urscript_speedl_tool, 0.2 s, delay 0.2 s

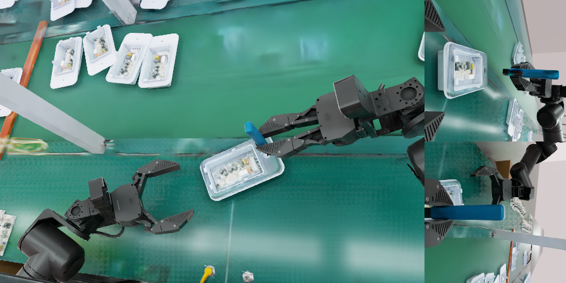R -91 591 234, -94 34 -4, -6 -7 100, 20. L -266 665 178, 89 32 32, 33 0 -94, 107. Camera 712, -29 88 37, 95 32 0

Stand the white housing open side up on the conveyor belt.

speedl(in_tool([0.000, 0.000, 0.000, 0.00, 0.00, 0.00]), a=5) # right
rq_move(255) # right
speedl(in_tool([-0.028, -0.008, 0.102, 0.00, 0.00, 0.00]), a=5) # left
rq_move(0) # left
